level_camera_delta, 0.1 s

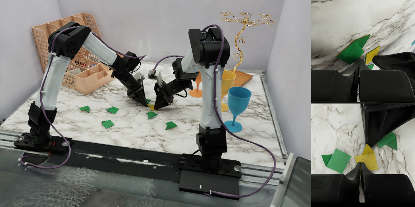R 2 666 965, -80 59 12, 16 1 99, 0. L -44 676 995, 62 79 -2, 79 -62 3, 0. Camera 687, 0 56 83, 100 0 0

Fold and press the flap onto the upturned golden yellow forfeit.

R508508499497502496500 L511497497503502500500
